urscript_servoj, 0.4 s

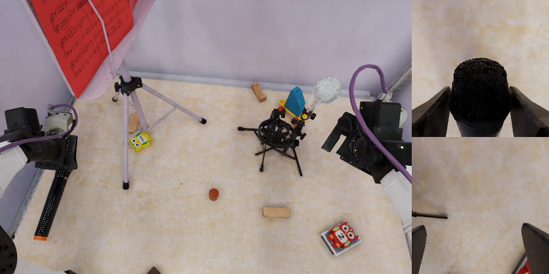R joints 3 92 81 -42 20 25, 408 -332 186, 57 -31 -76, -48 -88 0, 85. L joints 24 97 67 -35 7 22, 339 451 72, 41 6 -91, 3 -100 -6, 50. Camera 69 0 797, 49 5 -87, 11 -99 0
servoj([0.0463, 1.6059, 1.4198, -0.7319, 0.3498, 0.4300]) # right
rq_move(2) # right
servoj([0.4230, 1.7004, 1.1620, -0.6078, 0.1166, 0.3796]) # left
rq_move(107) # left

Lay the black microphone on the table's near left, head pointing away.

rq_move(0) # right
servoj([0.4212, 1.7638, 1.1087, -0.5778, 0.1384, 0.3971]) # left
rq_move(157) # left
